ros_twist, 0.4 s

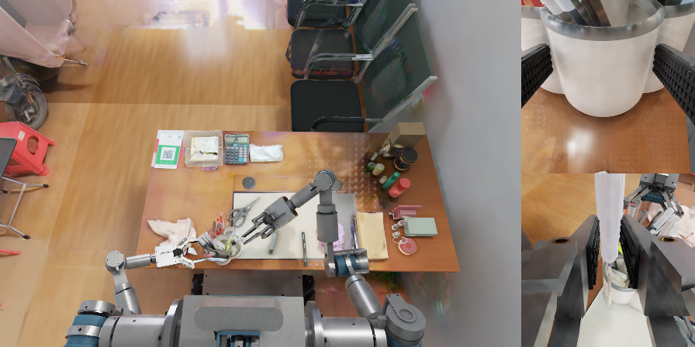R 300 16 246, -41 71 -57, 85 52 4, 15. L 298 182 51, 25 -91 -34, -96 -27 0, 74. Camera 55 -37 1365, 41 0 -91, 1 -100 0

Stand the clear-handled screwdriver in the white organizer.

right_twist: {linear: {x: -0.005, y: 0.026, z: 0.028}, angular: {x: 0.13, y: 0.13, z: 0.00}}
right_gripper: {position: 0.000}
left_twist: {linear: {x: 0.000, y: 0.000, z: 0.000}, angular: {x: 0.00, y: 0.00, z: 0.00}}
left_gripper: {position: 0.055}
